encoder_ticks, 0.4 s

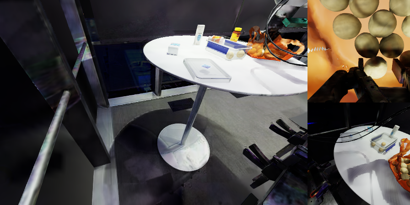R joints -33 49 -9 -73 13 128 -24, 621 -487 30, 16 -5 -99, 34 94 1, 50. Camera 300 522 226, 63 -44 -64, -54 -84 4
1674,2609,1949,1218,2195,3506,1773,50

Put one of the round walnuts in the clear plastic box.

1667,2625,1953,1236,2208,3512,1768,50
